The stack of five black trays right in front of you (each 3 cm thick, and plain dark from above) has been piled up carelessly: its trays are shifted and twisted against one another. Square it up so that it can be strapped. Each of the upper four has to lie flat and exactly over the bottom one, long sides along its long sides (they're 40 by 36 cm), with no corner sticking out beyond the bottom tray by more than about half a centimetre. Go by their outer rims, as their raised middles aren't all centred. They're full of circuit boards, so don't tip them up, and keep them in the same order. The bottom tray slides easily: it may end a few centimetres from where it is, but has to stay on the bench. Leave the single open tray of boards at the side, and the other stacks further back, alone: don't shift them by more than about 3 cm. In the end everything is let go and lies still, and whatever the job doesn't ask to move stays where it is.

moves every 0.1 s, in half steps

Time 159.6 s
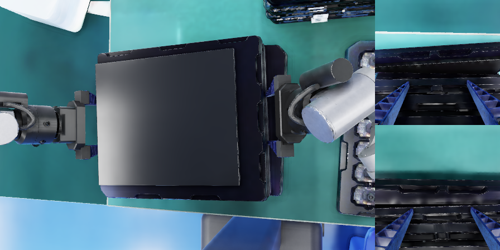C572 R480713262457590499502499400104e546652207 L378713260542591501497500600104e333636197

R507490505501506506500 L547492526501506492500
R496490503501502506500 L538492518501504492500
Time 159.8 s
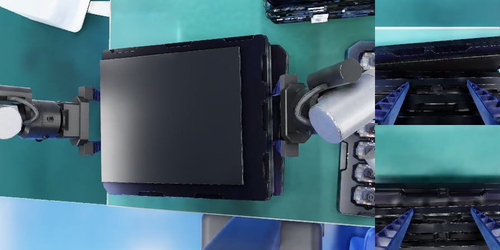C572 R483713262457590499500500400104e547652206 L381712262543590500499500600104e335637200

R494490503501502506500 L535492516501504494500
R494492503501504506500 L535494516499504494500
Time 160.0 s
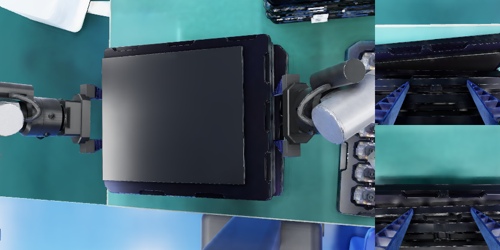C572 R484713262457590500499500400104e548652205 L382712263543590499500501600104e336637201

R496492503501504506500 L538494518501504494500
R490492502501502506500 L532494510501504494500
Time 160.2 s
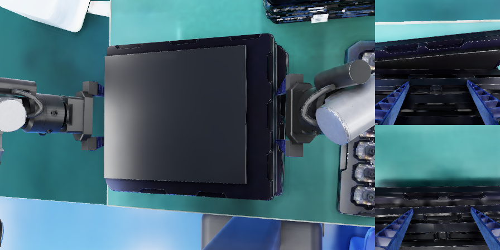C572 R485713263457590501498500400104e548651205 L383713264543590499501500600104e337638203

R490490502501502506500 L532492508501504494500
R490490502501502506500 L532492508501502494500
